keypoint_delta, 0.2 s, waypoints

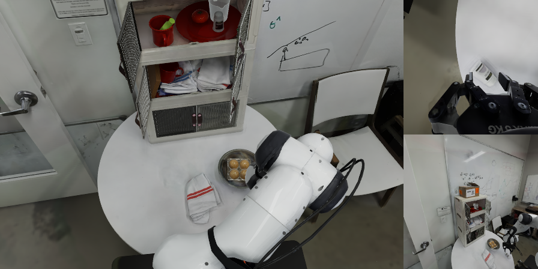R 266 1317 528, -9 96 -26, -55 17 82, 58. Camera 1389, 0 83 56, 100 0 0

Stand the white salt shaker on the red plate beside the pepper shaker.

R501504509509499501485493470
